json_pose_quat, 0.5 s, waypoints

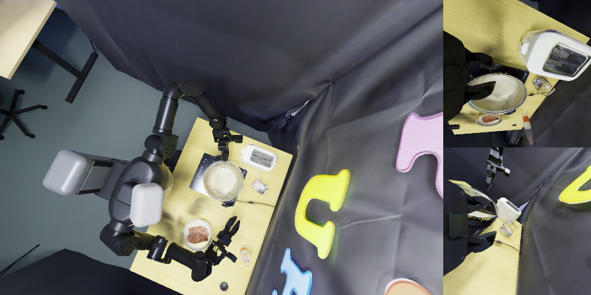R 528 -7 222, 29 89 -36, 59 -47 -66, 48. L 325 329 168, 38 -45 -81, 15 -84 53, 35. Camera 337 202 1446, -6 14 -99, 93 38 0
{"right": {"position": [0.528, -0.007, 0.222], "rotation": [0.480, -0.802, -0.192, -0.298], "gripper": 0.048}, "left": {"position": [0.325, 0.329, 0.168], "rotation": [0.259, 0.943, 0.124, 0.169], "gripper": 0.035}}

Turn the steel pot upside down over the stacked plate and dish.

{"right": {"position": [0.461, -0.009, 0.160], "rotation": [0.485, -0.853, -0.146, -0.128], "gripper": 0.042}, "left": {"position": [0.254, 0.336, 0.165], "rotation": [0.336, 0.879, 0.242, 0.237]}}
